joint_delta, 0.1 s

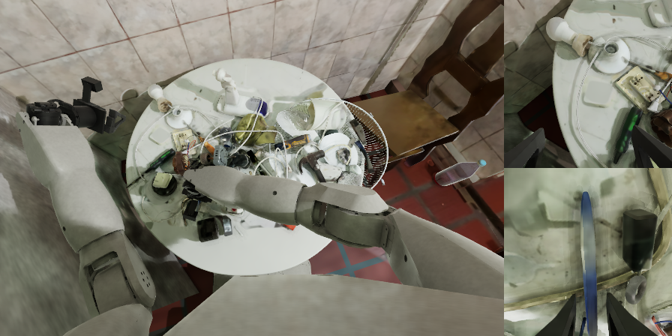R joints -35 2 88 57 54 3 58, 394 238 22, 6 12 -99, 28 95 13, 25. L joints 10 11 30 -85 -46 33 74, 590 484 248, 56 -24 -79, -40 -92 0, 72. Torso joints -135. Base. Head 0 69. Camera 160 58 914, 35 -1 -94, -1 -100 0

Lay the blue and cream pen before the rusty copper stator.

R500497498515499494513502 L500500500500500500500501 B500500500
